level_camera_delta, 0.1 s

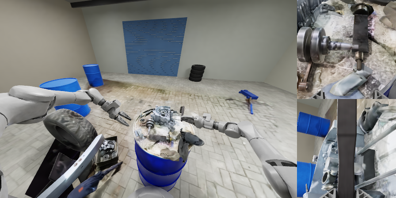R 322 563 592, -63 37 68, 42 90 -10, 19. L -163 525 507, 69 72 -6, -9 0 -100, 55. Base. Camera 669, 0 51 86, 100 0 0

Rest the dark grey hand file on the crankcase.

R498502498500500501487 L500500500500500500502 B500500500
